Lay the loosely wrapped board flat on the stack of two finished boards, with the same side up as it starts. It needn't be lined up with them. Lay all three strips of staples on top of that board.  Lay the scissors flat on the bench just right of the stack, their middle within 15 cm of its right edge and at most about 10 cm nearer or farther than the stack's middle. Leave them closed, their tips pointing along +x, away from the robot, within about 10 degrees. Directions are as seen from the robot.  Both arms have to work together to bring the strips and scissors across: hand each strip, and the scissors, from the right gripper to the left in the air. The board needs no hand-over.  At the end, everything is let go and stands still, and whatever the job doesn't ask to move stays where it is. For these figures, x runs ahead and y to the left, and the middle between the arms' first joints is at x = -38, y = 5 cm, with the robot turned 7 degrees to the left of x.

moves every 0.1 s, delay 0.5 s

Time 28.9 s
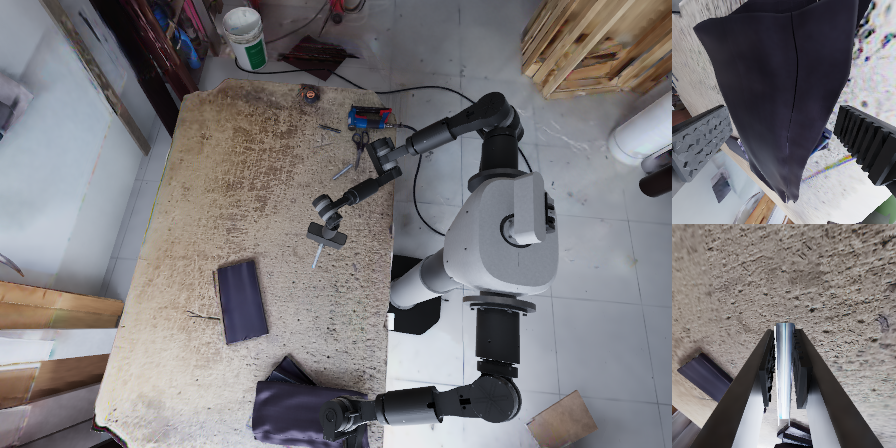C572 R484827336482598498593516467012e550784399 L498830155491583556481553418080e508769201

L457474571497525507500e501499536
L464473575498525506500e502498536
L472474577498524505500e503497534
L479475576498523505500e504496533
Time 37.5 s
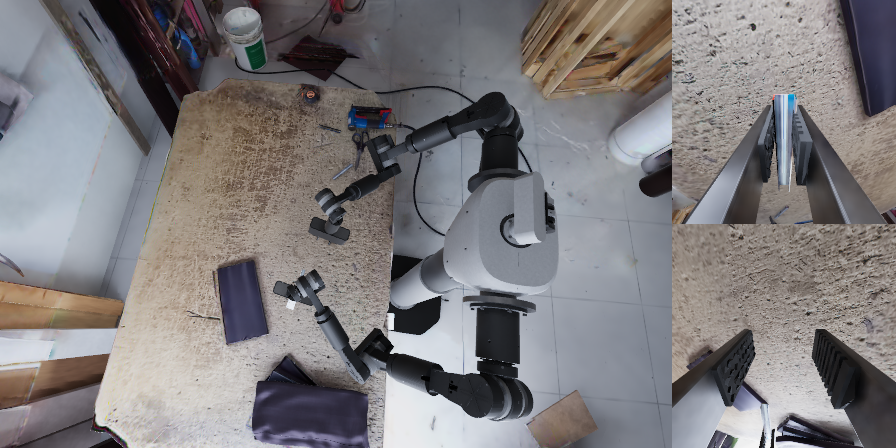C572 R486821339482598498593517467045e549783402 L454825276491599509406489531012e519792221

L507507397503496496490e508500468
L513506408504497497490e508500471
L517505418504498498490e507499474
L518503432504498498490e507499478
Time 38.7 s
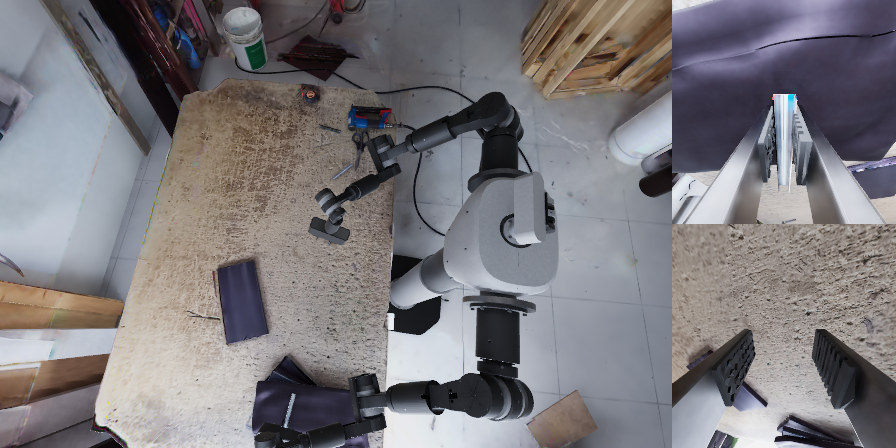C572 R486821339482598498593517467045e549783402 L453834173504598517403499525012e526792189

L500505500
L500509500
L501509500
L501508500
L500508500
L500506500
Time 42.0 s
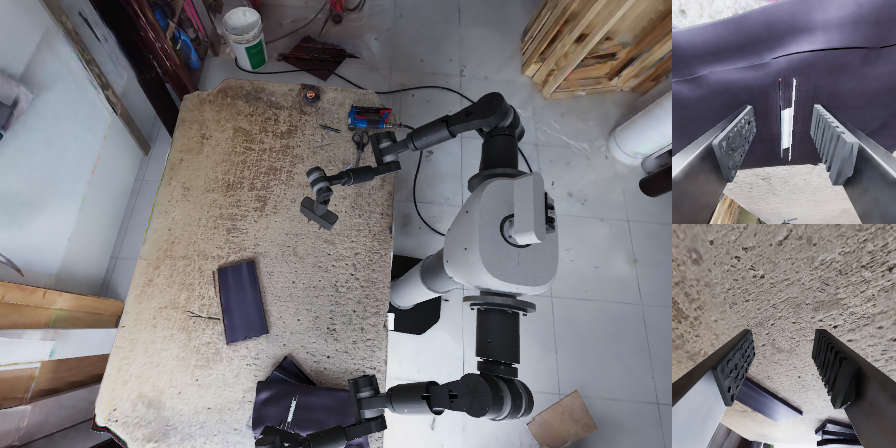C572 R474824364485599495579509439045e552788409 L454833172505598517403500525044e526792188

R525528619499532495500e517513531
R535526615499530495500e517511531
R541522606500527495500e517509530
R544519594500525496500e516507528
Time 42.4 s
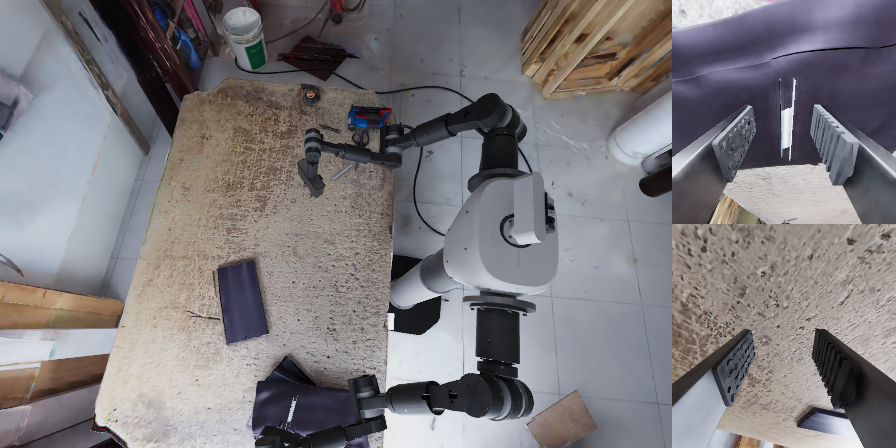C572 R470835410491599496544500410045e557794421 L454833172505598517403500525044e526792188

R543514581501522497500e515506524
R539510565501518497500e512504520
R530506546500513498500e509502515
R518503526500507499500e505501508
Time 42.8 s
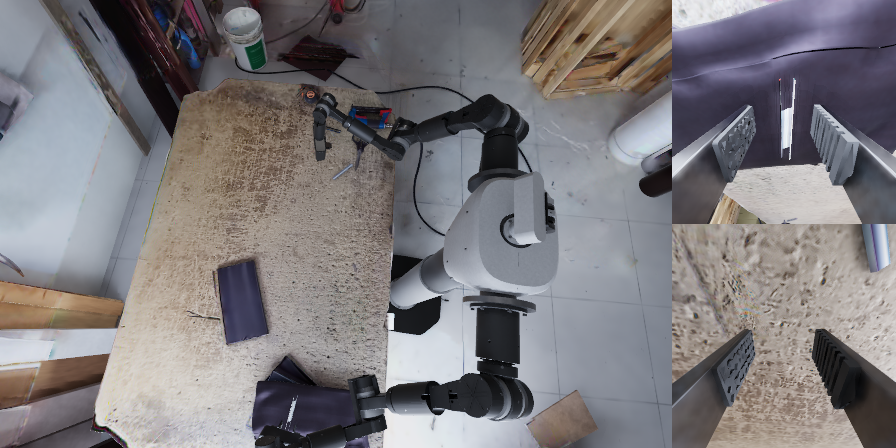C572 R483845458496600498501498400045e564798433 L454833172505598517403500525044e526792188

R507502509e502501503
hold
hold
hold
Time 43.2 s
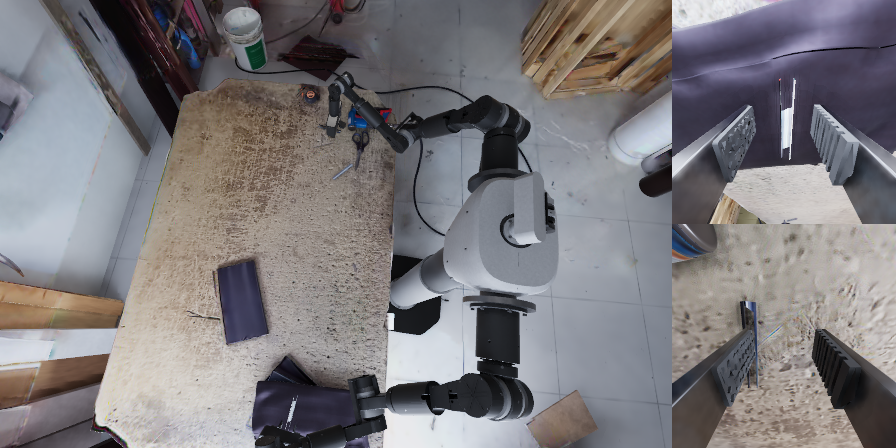C572 R499850486500600499474499403045e568800441 L454833172505598517403500525044e526792188

hold
R504504500500501500491
R507509501500502500491
R508512501500502500490
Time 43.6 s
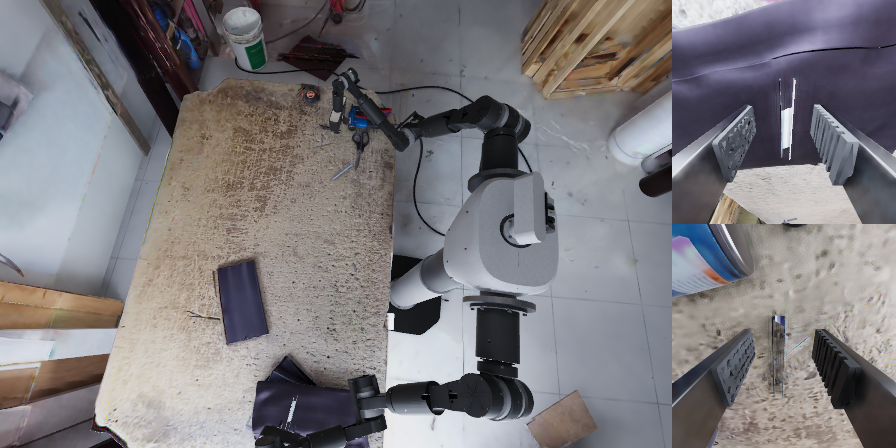C572 R501850489500600499472499404045e570801442 L454833172505598517403500525044e526792188

R507511500500502500492e497504485
R504507499e493501483
R499507495
R500509499
R501508500
R501507499e494499491
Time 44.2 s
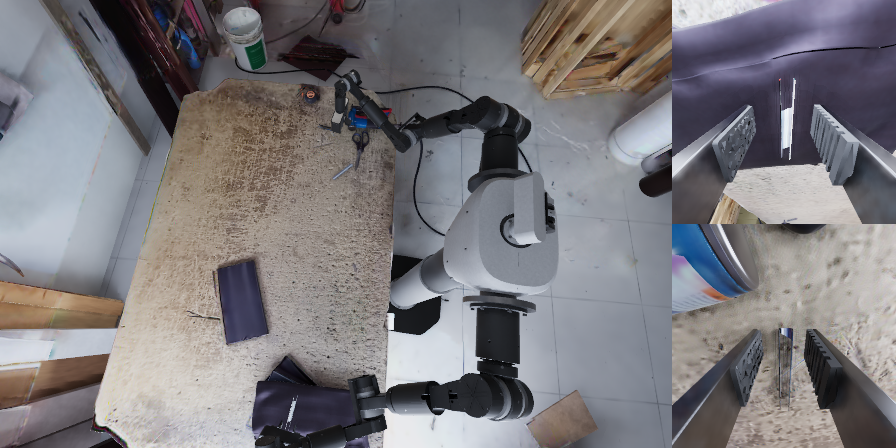C572 R505854490501600500469501405031e571802441 L454833172505598517403500525044e526792188

R500507499e493498489
R498504497499501500470
R499501499500501500470
R500500499500500500487
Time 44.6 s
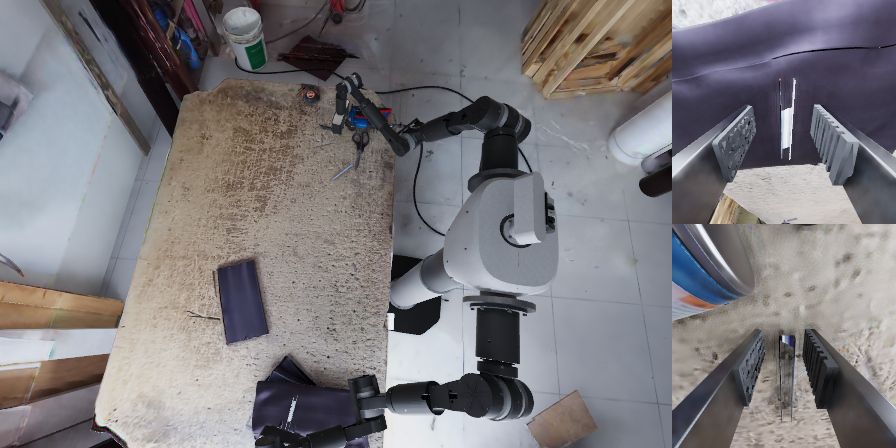C572 R505857490500600500469500405030e570803437 L454833172505598517403500525044e526792188

R500501499500500500488
R500501500500500500488
R500500499500500500488
R500495499
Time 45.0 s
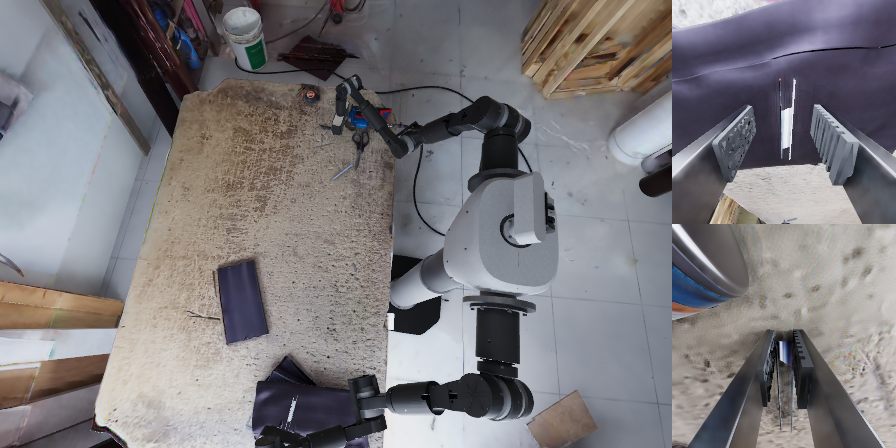C572 R504858489500600500469500405012e568803435 L454833172505598517403500525044e526792188

R500491500
R500489500
R500489500
R499489501e492495496
R499488501e491495495
R498493498
R499498500
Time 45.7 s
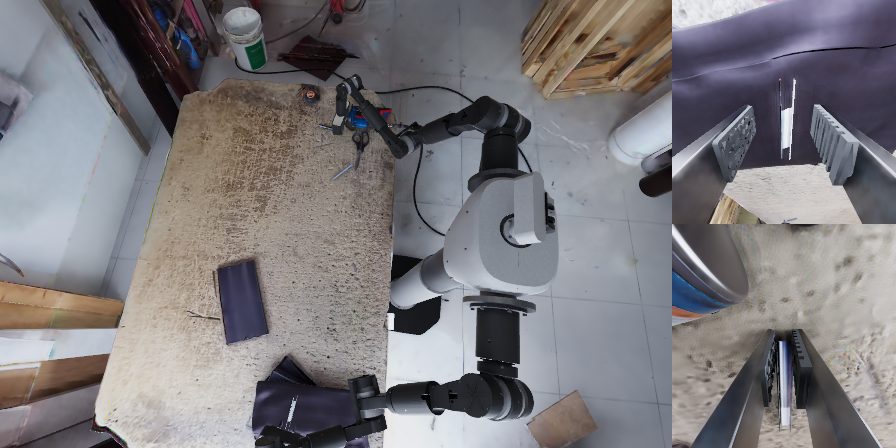C572 R505857489501600499468500405012e568803434 L454833172505598517403500525044e526792188

hold
hold
R496499496500499500490e499499500
R487497487500495501490e497498497
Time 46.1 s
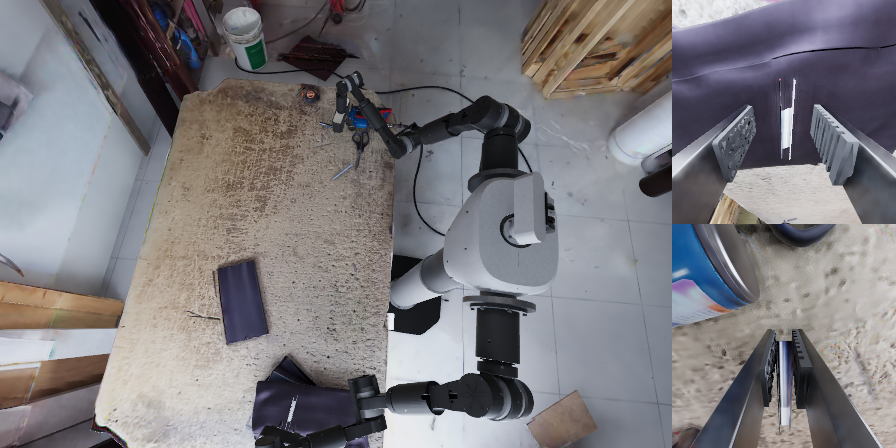C572 R505853489501600500468500405012e566802434 L454833172505598517403500525044e526792188

R476494473500491502490e494497492
R466492458500488503490e492496488
R458489445500484503490e491495485
R453485432500480504490e489493483
R452482419500478505490e489492480
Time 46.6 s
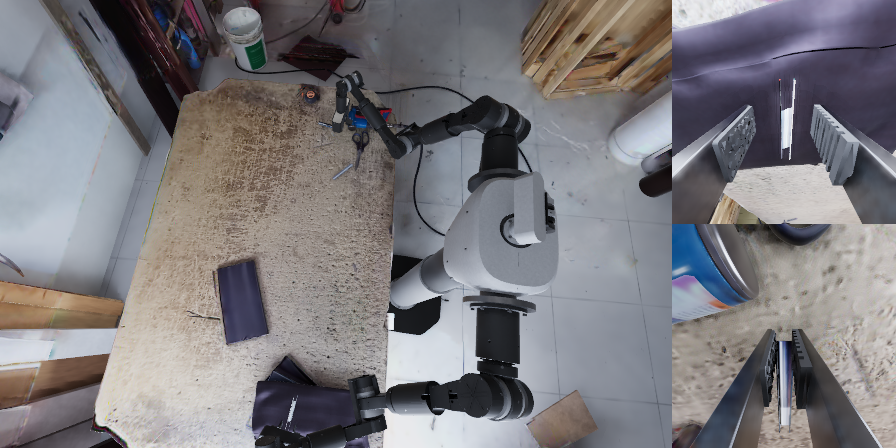C572 R503852487500600500471500404012e565801432 L454833172505598517403500525044e526792188

R455480409501476505490e489492478
R460478400501474505490e489490477
R468477393501473505490e489489477
R478477391502472505490e489489477
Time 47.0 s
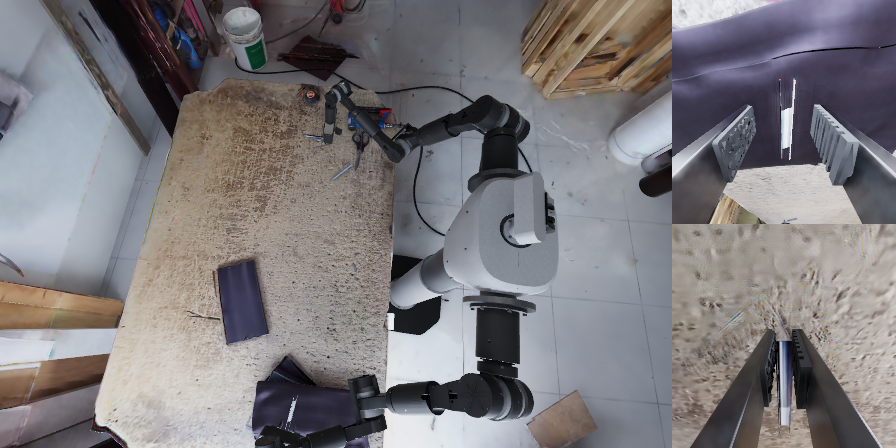C572 R486847465495600499494499400012e562799427 L454833172505598517403500525044e526792188

R488477391503471505490e490488477
R498479394503472504490e490487479
R508483400504473504490e491487480
R516486409505474504490e492488481
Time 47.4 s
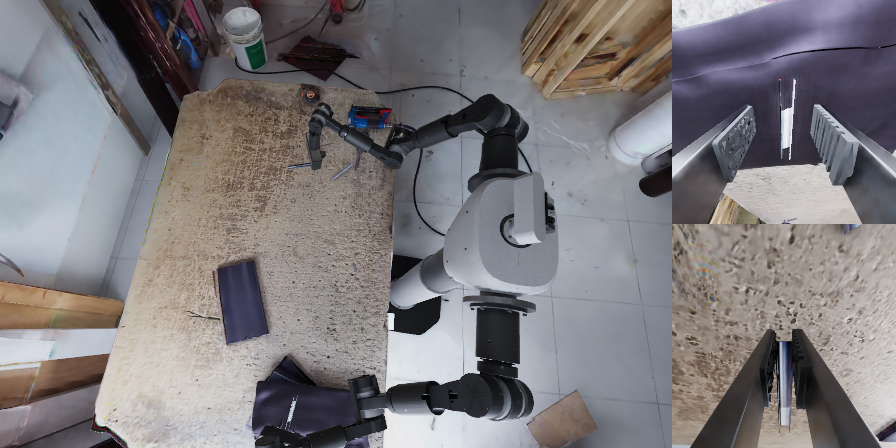C572 R469839423488599497532500405012e558795418 L454833172505598517403500525044e526792188

R521489418505476503490e492488483
R524493430505478502490e493488485
R526496442505481502490e494489487
R524498453505484502490e495491489
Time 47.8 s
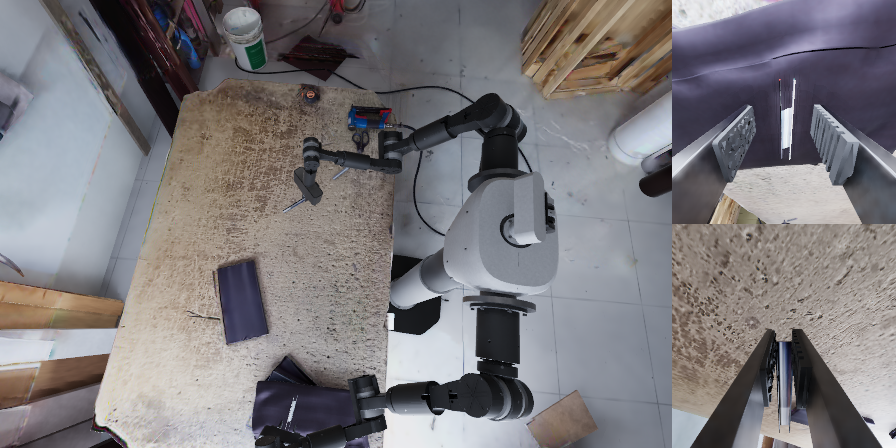C572 R467830378484599495567507426012e554790409 L454833172505598517403500525044e526792188

R520500465504487501490e496492491
R516500476503491501490e497495494
R509500487502495501490e499497497
R503500495e499499499
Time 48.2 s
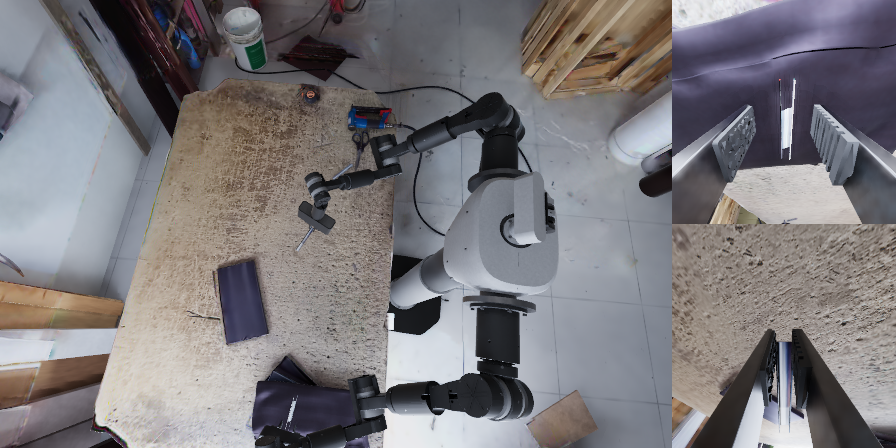C572 R477827348483598496587513453012e551786403 L454833172505598517403500525044e526792188

hold
hold
hold
hold
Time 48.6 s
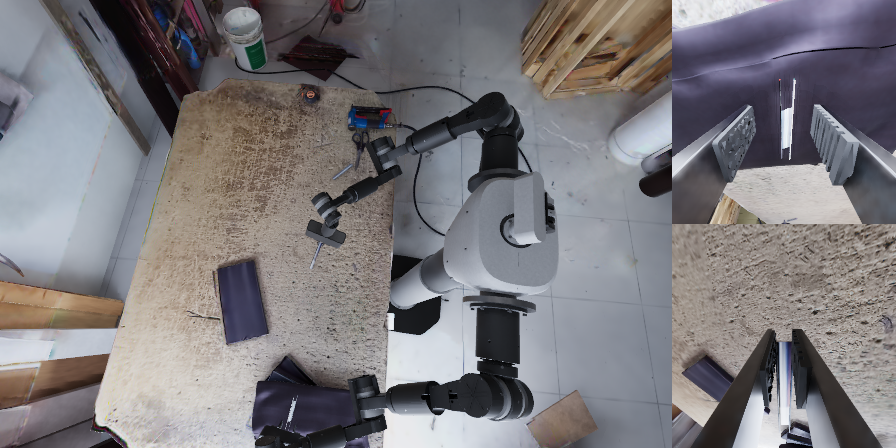C572 R483828337482598498593517466012e550784400 L454833172505598517403500525044e526792188

L499500503e500501501
L494499512499500500500e499501504
L489498525498500501500e497500508
L485496539497500501500e496501512
L482496551496501501500e494500515
L481495563496502502500e493499519
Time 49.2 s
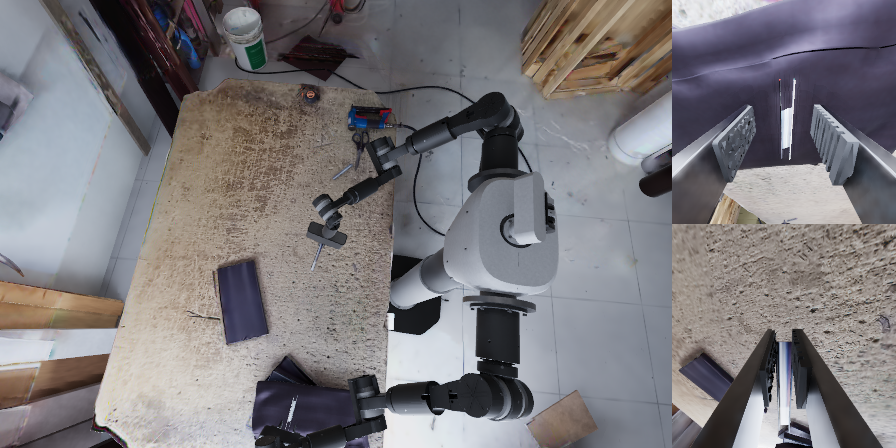C572 R483827336482598498593517467012e550783400 L454833172505598517403501525044e525792189

L483493575497502503500e492499522
L486492585497502504500e492499524
L491492593497503504500e491498527
L499491600498504504500e491497529
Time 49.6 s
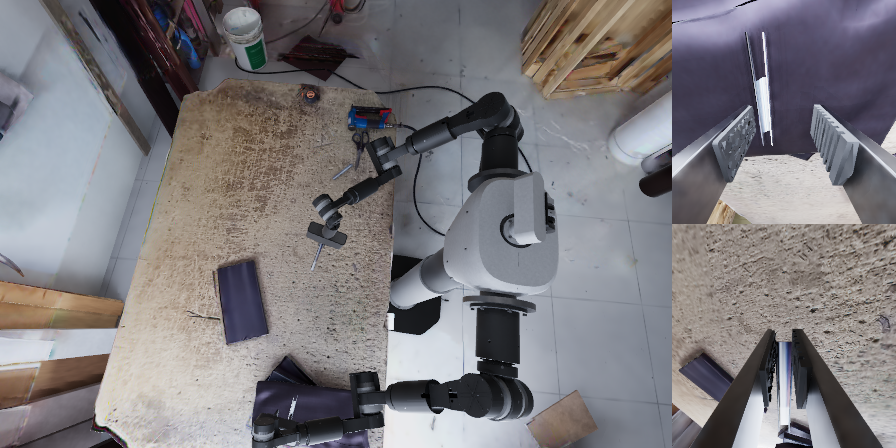C572 R483827336482598498593517467012e550783400 L448832187504599512403501524044e524792193

L508490604500503505500e492497530
L516490604500504505500e493496531
L525490601501505504500e494495532
L533490597502504504500e495495532
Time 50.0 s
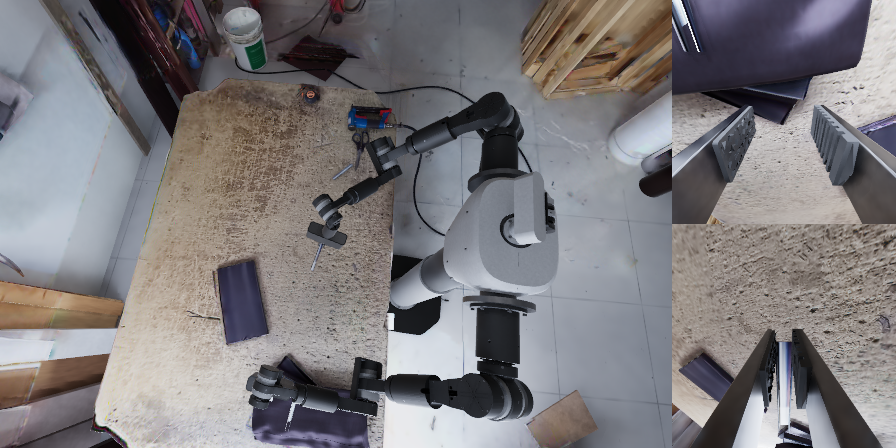C572 R483827336482598498593517467012e550783400 L442829222498600507403497525044e520791202

L538491589502504504500e497495530
L542492579502505503500e497494528
L542493569502504502500e498494526
L539495557502503502500e499495523
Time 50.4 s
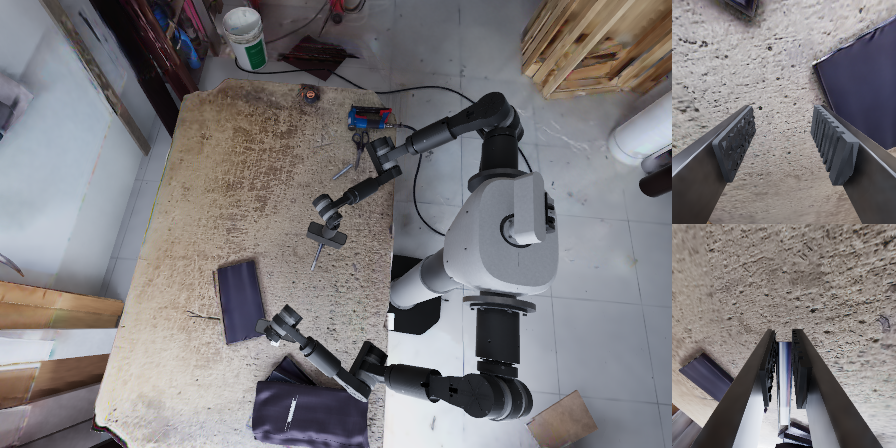C572 R483827336482598498593517467012e550783400 L449825266492599508404490528044e518790215

L535496544502503501500e500496518
L527497530e500497513
L515498517e500498508
L505499507e500500503
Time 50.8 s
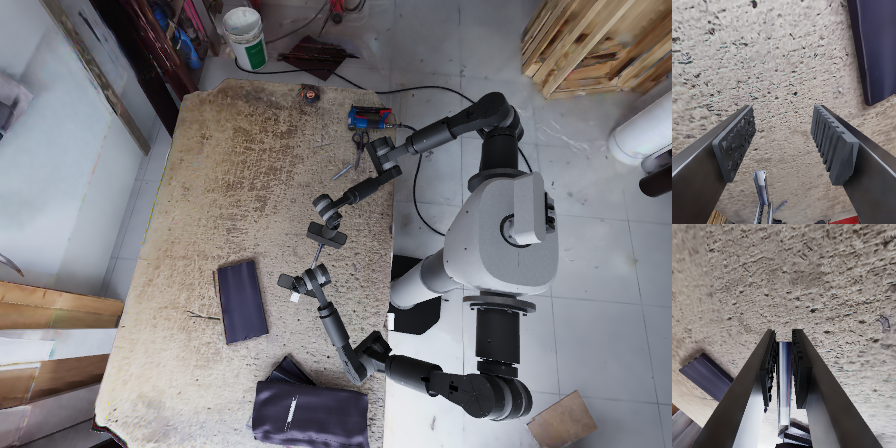C572 R483827336482598498593517467012e550783400 L466821300488599511406485531044e516788226

hold
hold
hold
hold
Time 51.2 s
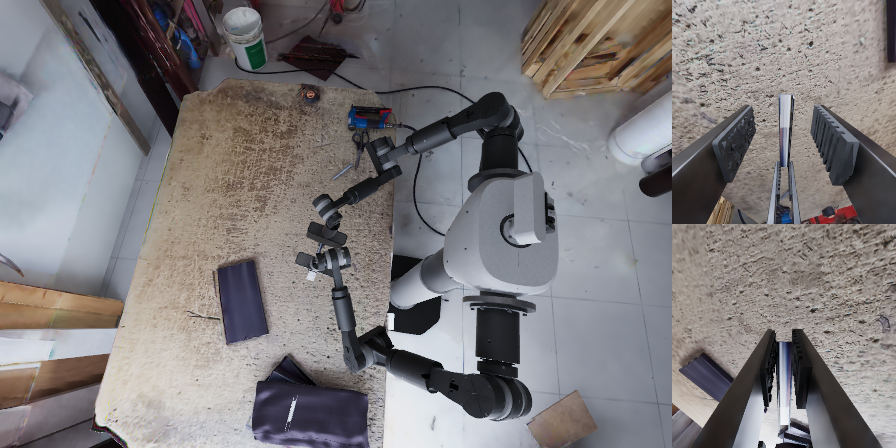C572 R483827336482598498593517467012e550783400 L477820313487598513407484533044e516786232

L498504500500501501489
L496509500500501501489
L496511500500500500494
L497511501e509510506
L499507500e510509507
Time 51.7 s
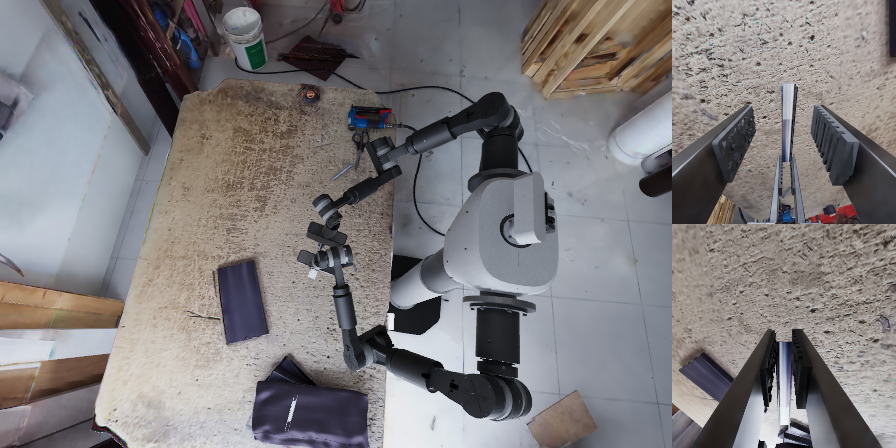C572 R483827336482598498593517467012e550783400 L478820314487598514407483533044e516786233

L502507502
L500508501
L499507501
L500503500500500500469
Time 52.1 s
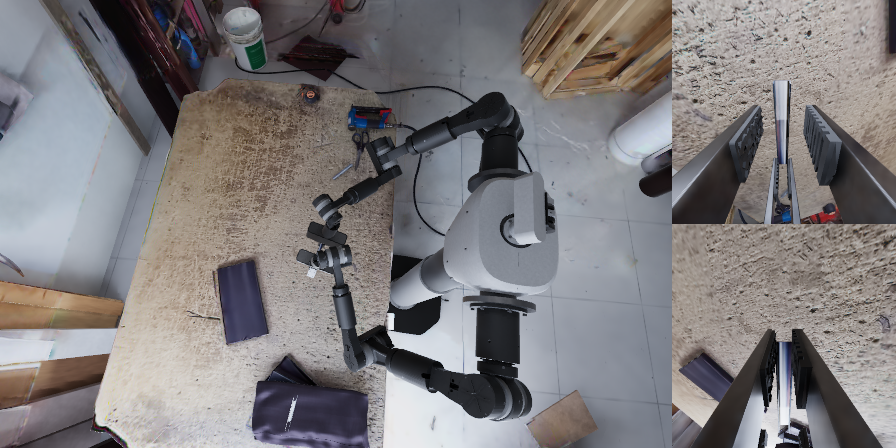C572 R483827336482598498593517467012e550783400 L475823314485598514408481533031e517787233

L500501500500500500469
L500501500500500500486
L500500500500500500488
L500500500500500500488
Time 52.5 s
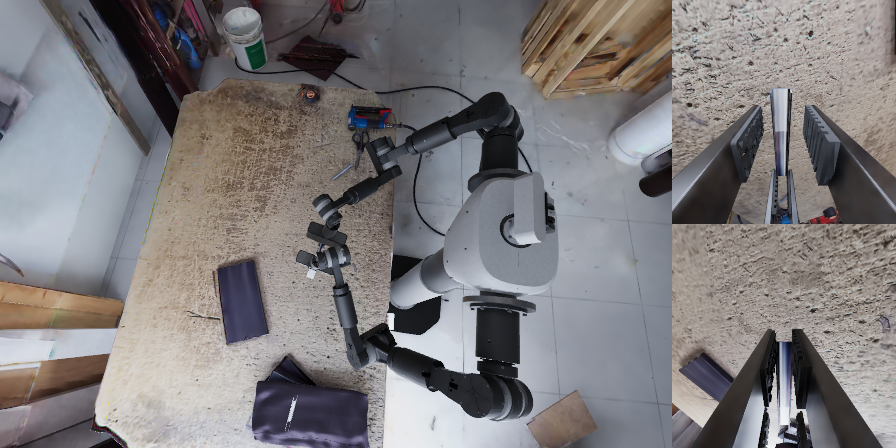C572 R483827336482598498593517467012e550783400 L475825315486598515407482533031e519789234

L500500500500500500488
R500500500500500500520
R500499500500500500520
R500499500500500500511
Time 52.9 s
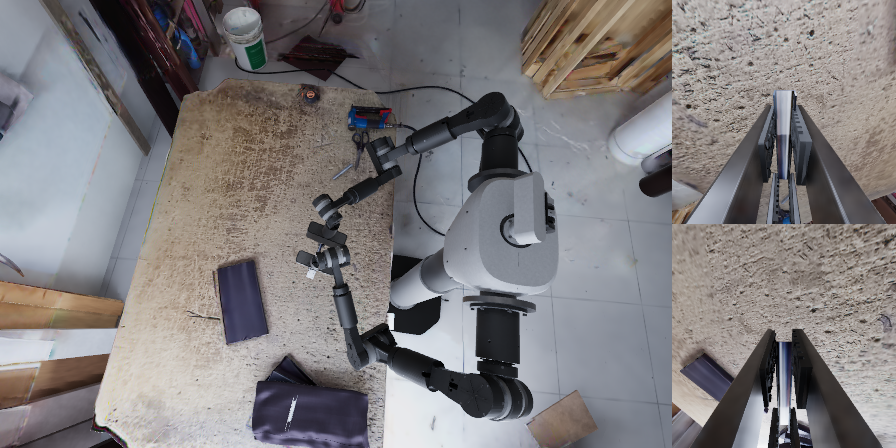C572 R483828336481598498593517466012e550783400 L475826315486598514408482534012e519789234

hold
R502495502500500500504 L500496498e502501503
R503491504 L500491497e501500503
R503489505500500500507 L501490497
R503490505500500500506 L500489496
R503490505500500500506 L500489496
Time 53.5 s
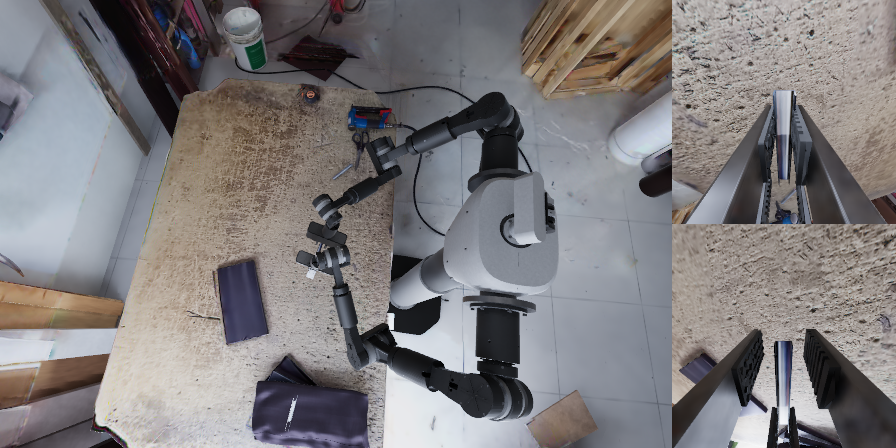C572 R483827336482598498593517466032e549783400 L475826315486598514408482534012e519790234

R503490505500500500505 L500489496
R501494503 L500494498
R500498501e502503498
Re502503497
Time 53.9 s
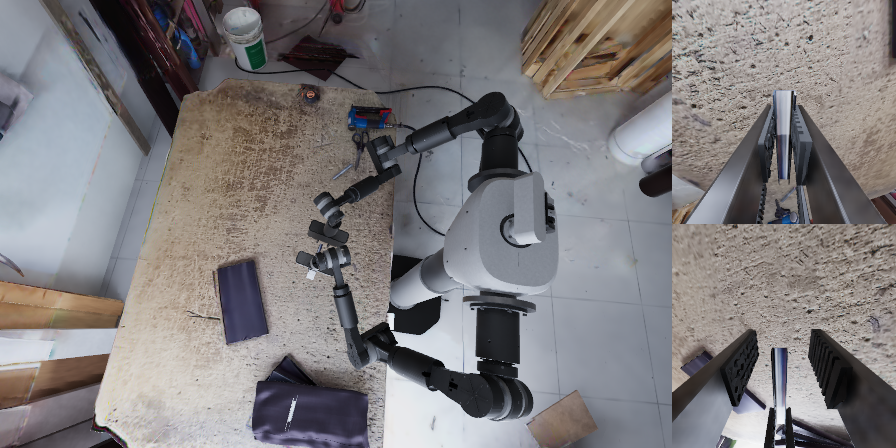C572 R485824337482598498593517468041e549783401 L476823313487598514407483533012e519790234

hold
hold
hold
L497500497e500500500
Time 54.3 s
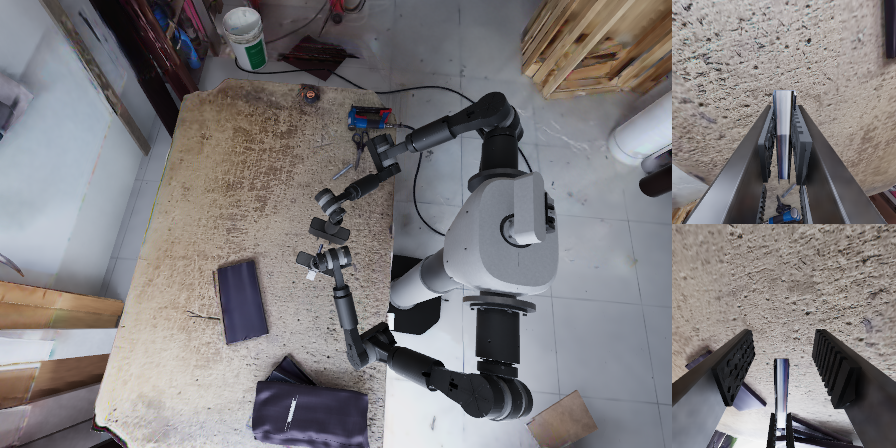C572 R486820339482598498593517467045e549783402 L476820313487598514408482534012e519789234

L489499489e500501497
L479498478499499500490e500502493
L471498466e500503490
L464498453499498500490e501504485
L461499441499497500490e502505483
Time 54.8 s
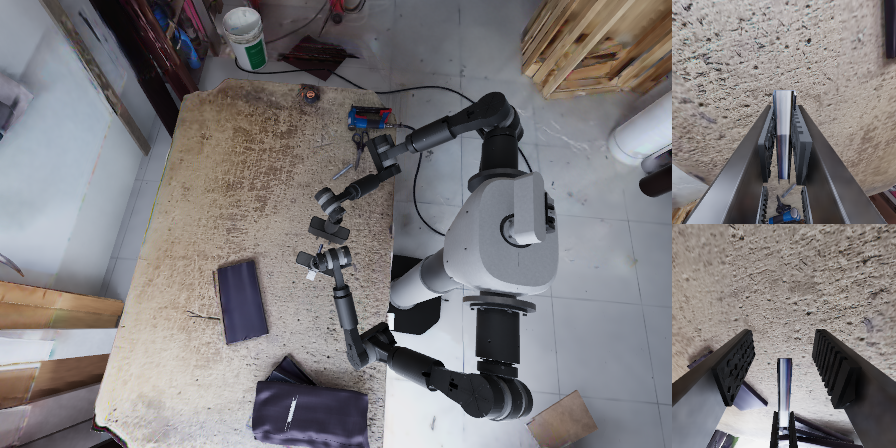C572 R486820339482598498593517467045e549783402 L476820312487598515407483533012e519789233

L460500430499497500490e503506481
L463503419498496499490e504506480
L469505410498496497490e504506479
L476507405499497497490e505506478
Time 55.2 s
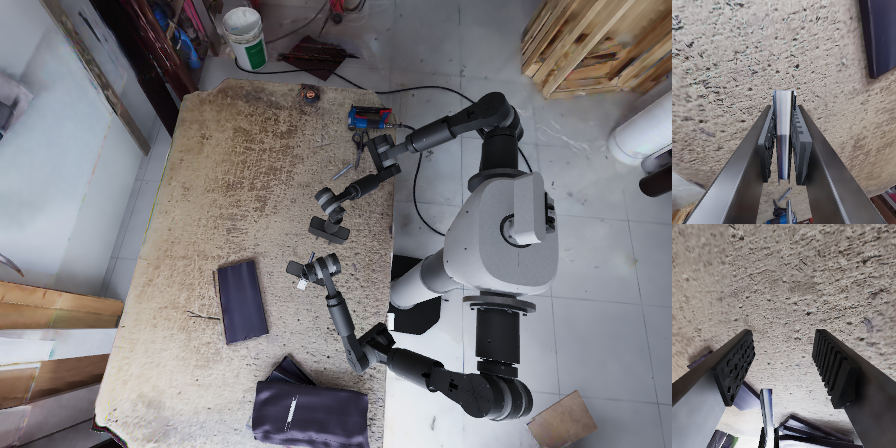C572 R486820339482598498593517467045e549783402 L464818298486598513407482533012e519790230

L485509400499496496490e506506478
L496511399499496495490e507506479
L505512402501496495490e508506480
L514514406502497495490e508506481
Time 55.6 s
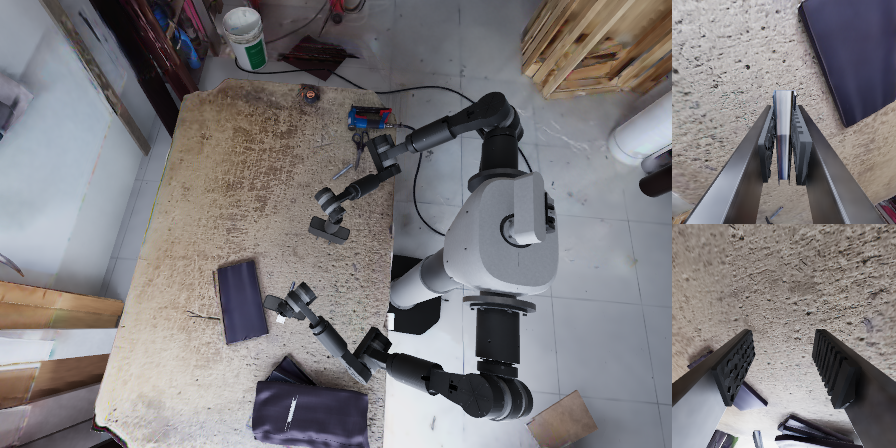C572 R486820339482598498593517467045e549783402 L447819265487599510406484531012e520792222

L522515413502497495490e508505482
L528514422503497495490e508505484
L531514433504498495490e507504486
L531513444504498496490e506503488
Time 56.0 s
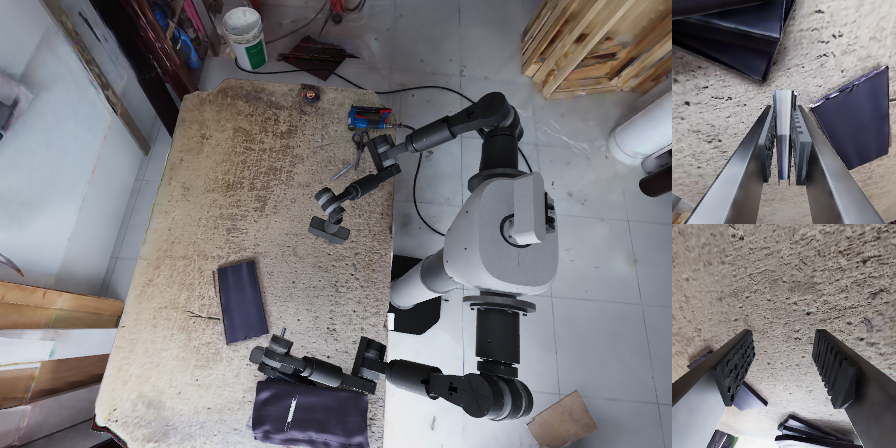C572 R486820339482598498593517467045e549783402 L444823222493599508405491528012e523795213

L529511454504498497490e506503491
L525509465503499498490e505502493
L518506476502499499490e504502495
L511504487e502501497
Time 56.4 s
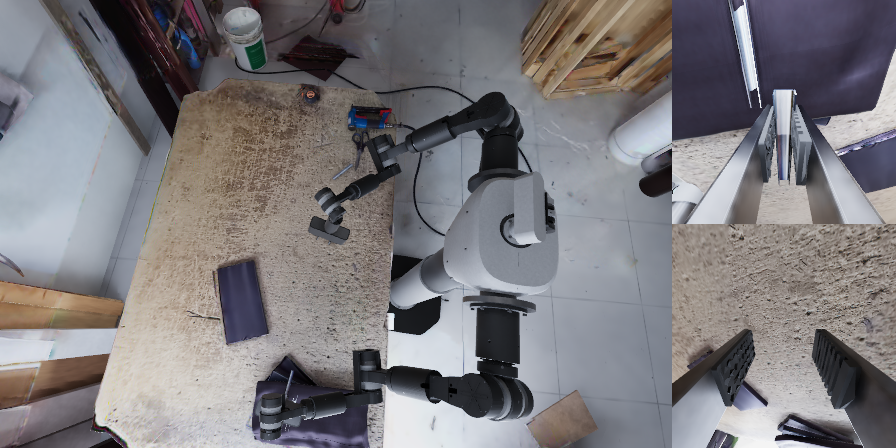C572 R486820339482598498593517467045e549783402 L455830188500599512404497526012e526796206

L504502496e501500499
hold
hold
hold
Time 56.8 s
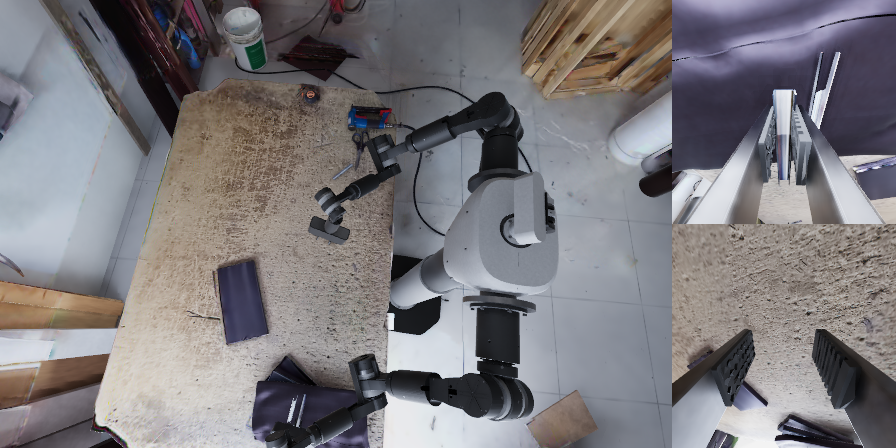C572 R486820339482598498593517467045e549783402 L465833172503599516403499525012e528797203

hold
L500504500
L500508500
L501509500
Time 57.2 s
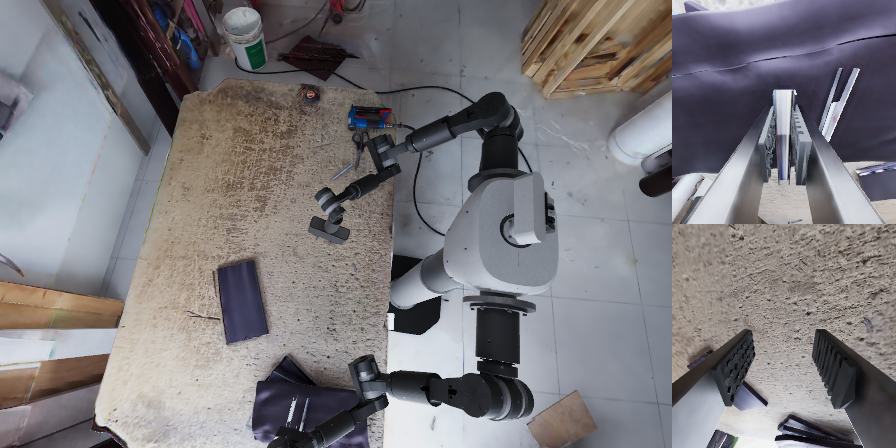C572 R486820339482598498593517467045e549783402 L466834171504599517403499525012e529798203

L501509500
L500508500
L501506500
L501502500501500499516
L500500500501500499516
L499499500500500500508
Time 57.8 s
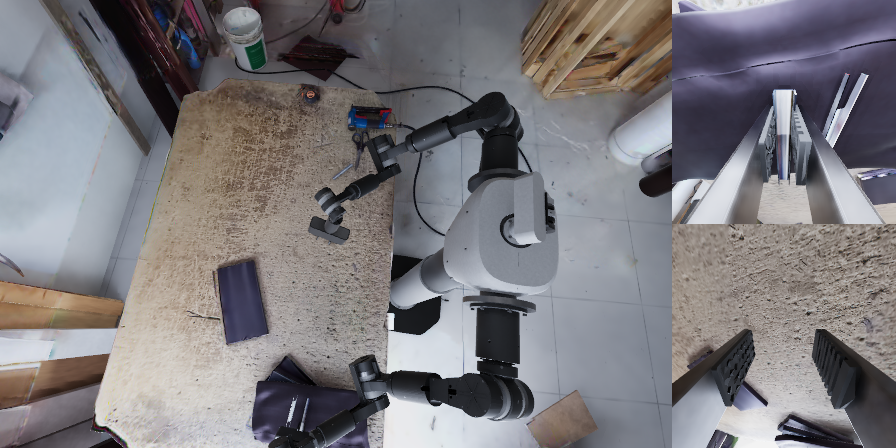C572 R486820339482598498593517467045e549783402 L466837170503599516403499524012e529799203

hold
L500496500500500500506
L500492500500500500506
L500490500500500500507
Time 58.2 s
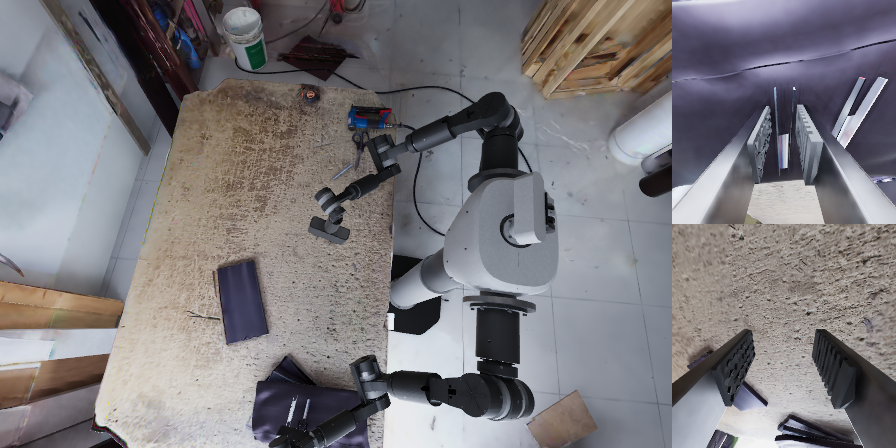C572 R486820339482598498593517467045e549783402 L467839171505598517403501524027e530799202

L500490500500500500505
L499490500500500501506
L499490500500500501505
L499494500
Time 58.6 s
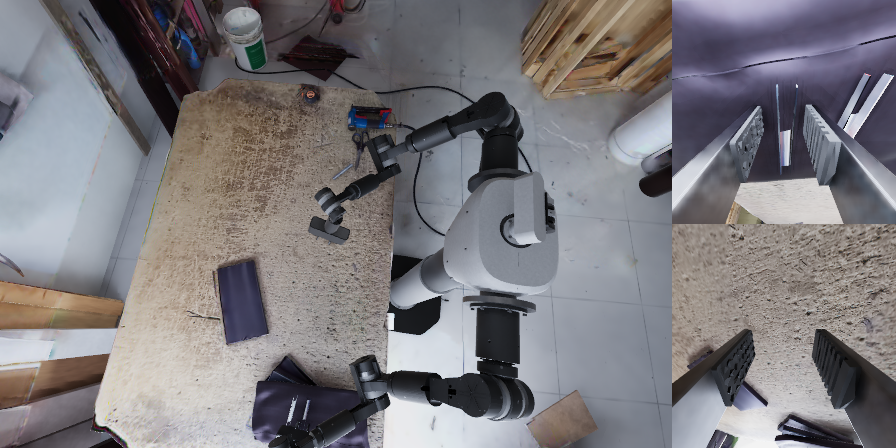C572 R486820339482598498593517467045e549783402 L467838171505598517403501524033e530799203

hold
hold
hold
R500505510499502499500e503505506
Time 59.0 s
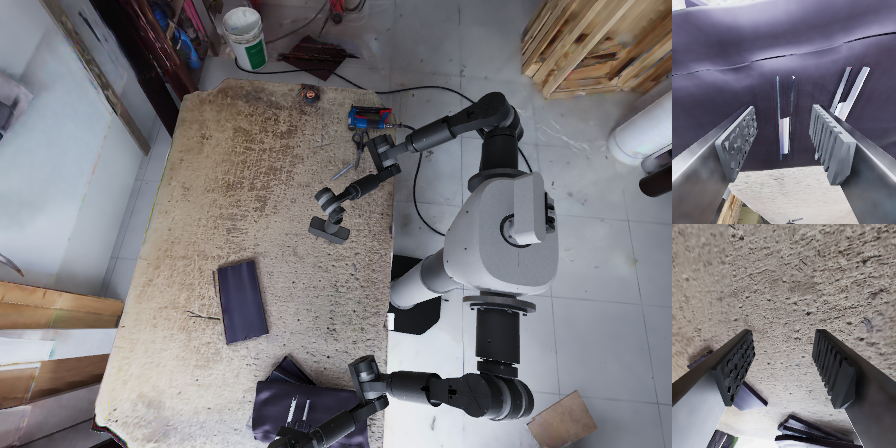C572 R486820339482598498593517467045e549783402 L467834171505598518403500525043e528798203

R502520537497507495500e511518523
R506538574495513491500e524532545
R514551608495519489500e538541564
R525555634496522489500e552542575
R537551647499522491500e562536580
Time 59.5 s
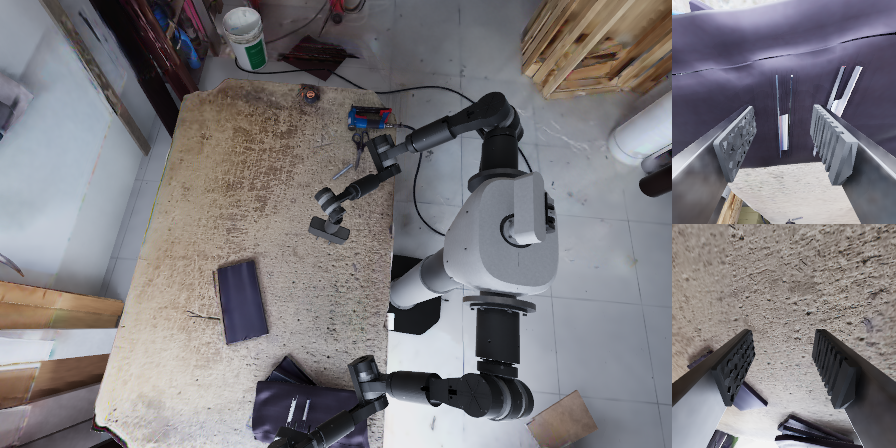C572 R486821340482598497593516466045e551786406 L467833171504598517403500525043e528798202

R546541646504521493500e566525577
R549527631506517495500e561513567
R543515603507512497500e551505553
R529507563505508499500e532500533
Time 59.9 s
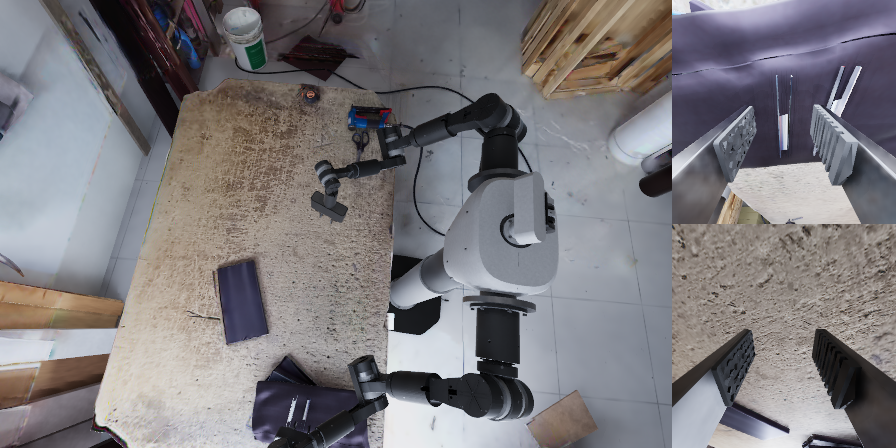C572 R492838380495599492583500444045e565797426 L467833171504598517403500525043e528798202

R512502525502503499500e514500513
R504501506
hold
hold
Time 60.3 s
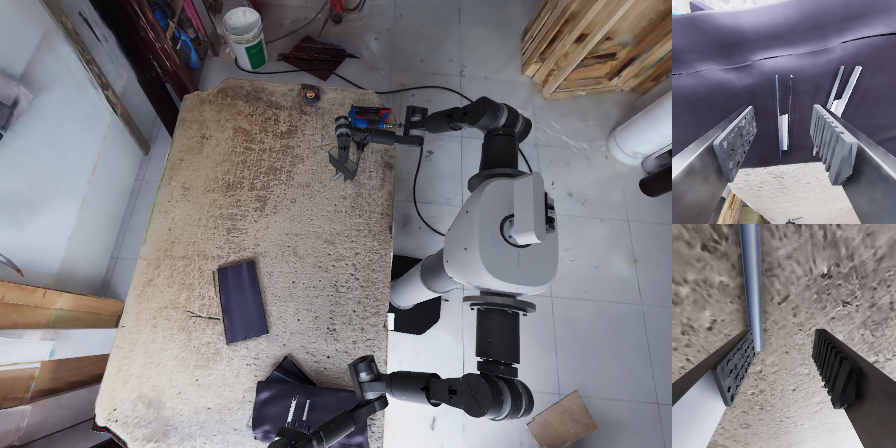C572 R510850433500600498567499425045e586806450 L467833171504598517403500525043e528798202

hold
R499505500500501500490
R499510500500501500490
R500512499500501500491
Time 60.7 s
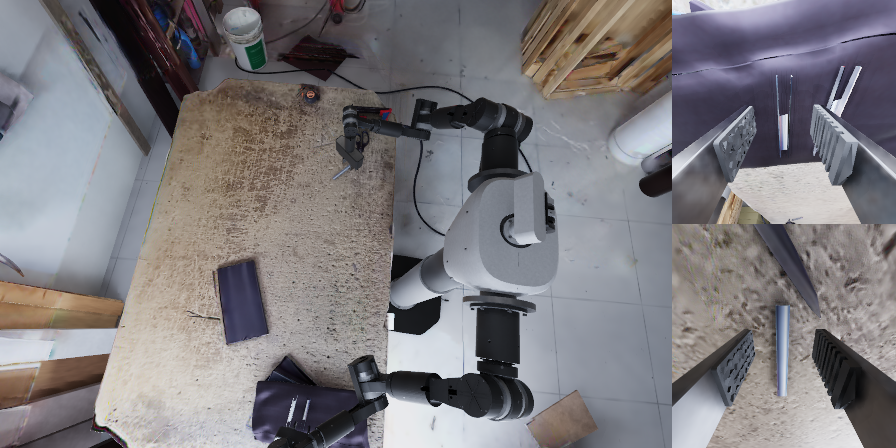C572 R514851439501600500565499424045e592806456 L467833171504598517403500525043e528798202

R501512499500501500493
R501507499
R501506500
R500508500
R501507500
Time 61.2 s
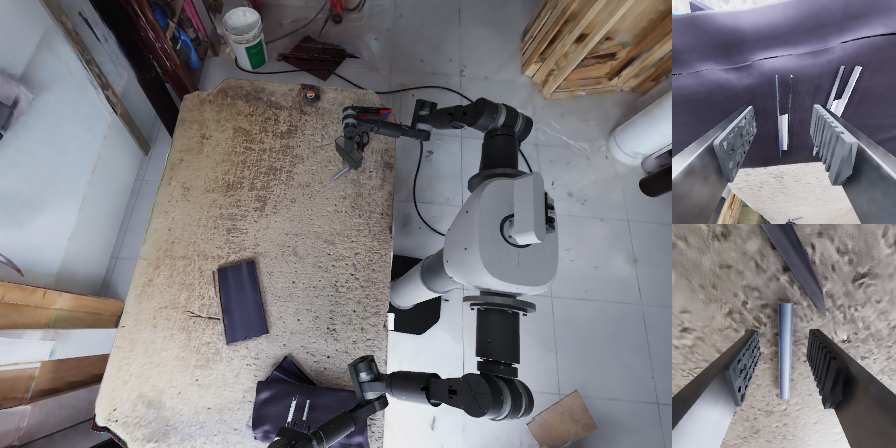C572 R513853439501600500564500423033e592806456 L467833171504598517403500525043e528798202

R501505500
R500506500
R500504500500500500469
R501501499500500500469
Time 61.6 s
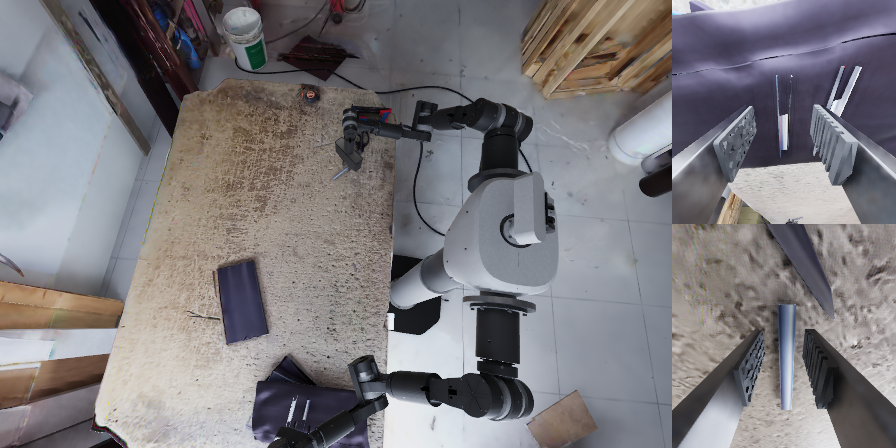C572 R513856439500600500563500423030e593807455 L467833171504598517403500525043e528798202

R500500500500500500487
R500501500500500500488
R500500500500500500488
R500500500500500500488
